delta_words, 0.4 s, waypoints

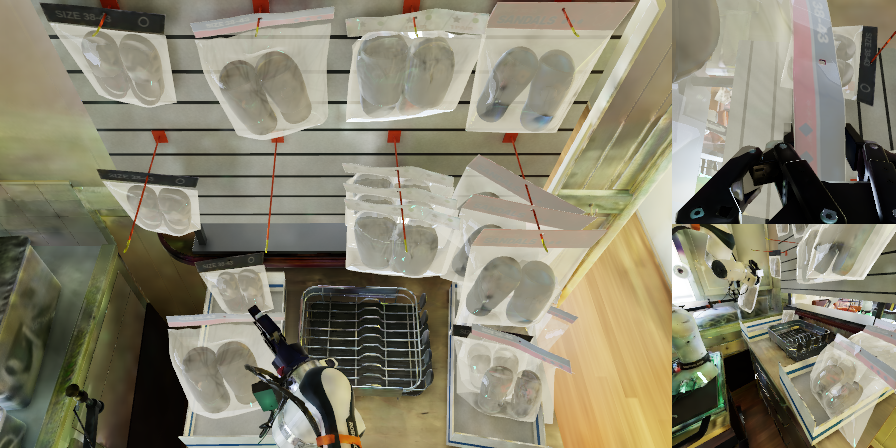R -175 1021 499, -63 2 78, -4 -100 -1, 40. Camera 1504, 0 80 59, 100 0 0

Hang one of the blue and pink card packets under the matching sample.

R right 107 up 132 away 9 tipnear 1 cw 1 tipleft 2 close 40
